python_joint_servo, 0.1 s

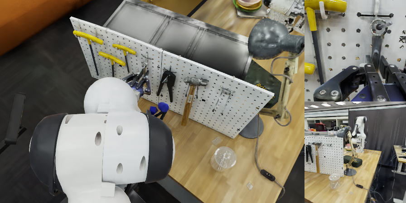R joints 26 23 20 -139 -153 105 -17, 522 393 276, 95 31 -1, 31 -95 1, 16. Camera 136 -16 1057, 35 33 -88, 70 -72 1
arm.servo_j([0.454, 0.407, 0.350, -2.424, -2.672, 1.833, -0.305])
arm.gripper.move(0.016)

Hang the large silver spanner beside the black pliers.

arm.servo_j([0.455, 0.362, 0.363, -2.490, -2.652, 1.809, -0.289])
arm.gripper.move(0.000)
